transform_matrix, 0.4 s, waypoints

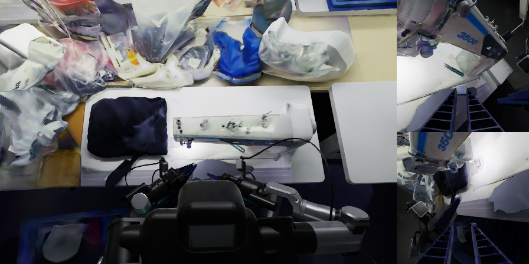R 238 -50 171, 48 75 -46, -6 -49 -87, 30. L 288 22 140, 62 -77 -15, -50 -54 68, 17. Camera 70 2 1323, 30 0 -95, -3 -100 0
right matrix: 0.876 -0.062 0.478 0.238 -0.444 -0.491 0.749 -0.050 0.189 -0.869 -0.458 0.171; gripper: 0.030
left matrix: 0.602 -0.500 0.622 0.288 0.348 -0.537 -0.769 0.022 0.718 0.679 -0.149 0.140; gripper: 0.017

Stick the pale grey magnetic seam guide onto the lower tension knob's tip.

right matrix: 0.877 -0.064 0.477 0.238 -0.444 -0.490 0.750 -0.050 0.186 -0.869 -0.458 0.172
left matrix: 0.667 -0.248 0.703 0.301 0.625 -0.328 -0.708 0.033 0.406 0.911 -0.064 0.135; gripper: 0.002
